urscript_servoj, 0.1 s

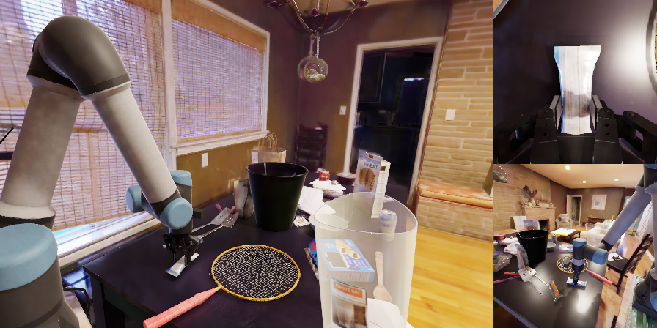R joints -182 -70 137 -157 -90 -25, 399 124 37, -1 0 -100, 40 -91 -1, 33. Camera -6 -563 545, 70 68 -22, 70 -71 2
servoj([-3.1687, -1.2204, 2.3954, -2.7413, -1.5678, -0.4429])
rq_move(157)

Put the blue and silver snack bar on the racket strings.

servoj([-3.2427, -1.3598, 2.3340, -2.5418, -1.5691, -0.4492])
rq_move(255)
